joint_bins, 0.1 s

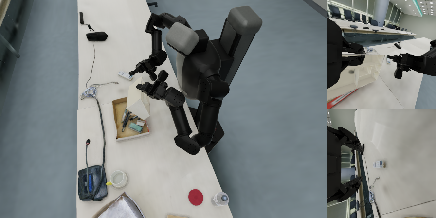R joints -60 -72 113 -131 95 44 94, 364 -399 137, 54 -57 -62, 73 68 0, 92. L joints -29 41 -51 -151 -40 41 -64, 354 -53 312, 41 -70 -59, -59 29 -76, 3. Camera 379 680 1208, -13 -51 -85, -97 26 0

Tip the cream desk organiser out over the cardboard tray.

128 128 128 128 128 128 128 255 138 130 145 130 152 133 117 0
